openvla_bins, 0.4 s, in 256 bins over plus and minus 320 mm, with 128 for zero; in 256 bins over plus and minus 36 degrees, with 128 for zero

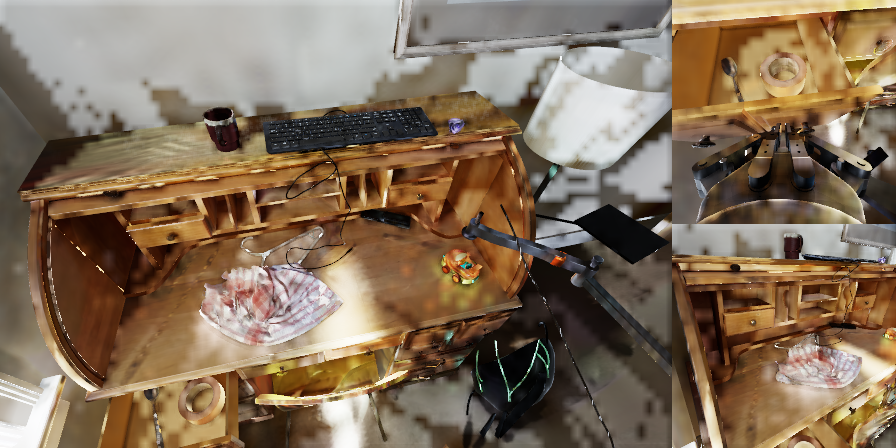R -380 598 757, -5 13 99, 100 -6 6, 9. Camera 1054, -1 -67 -74

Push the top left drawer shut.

126 122 134 134 128 129 27
